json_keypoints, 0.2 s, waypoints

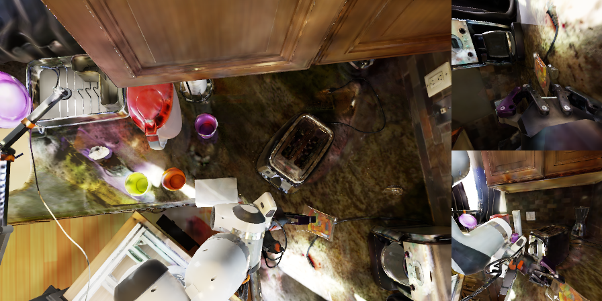R 472 -201 62, 57 -72 -40, -18 37 -91, 45. Camera 306 18 1211, 14 12 -98, 64 -77 0
{"arm": {"points": [403.7, -114.4, 110.3, 477.9, -212.4, 92.1, 466.5, -188.6, 32.8]}}

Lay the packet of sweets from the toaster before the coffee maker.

{"arm": {"points": [398.1, -111.5, 104.0, 471.5, -209.5, 82.3, 458.8, -184.6, 23.8]}}
